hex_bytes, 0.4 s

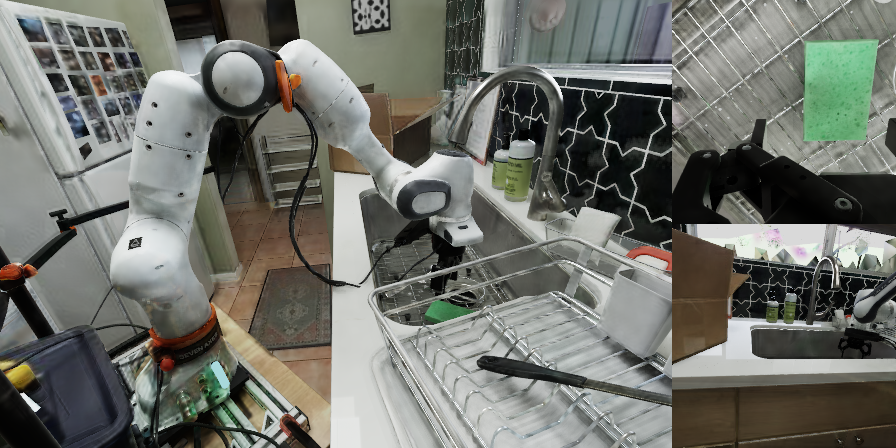R 215 534 666, -1 100 -1, 59 2 81, 87. Camera 683, -5 44 90, 99 11 0

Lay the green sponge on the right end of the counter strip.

8088A8A4F80080C7F6019
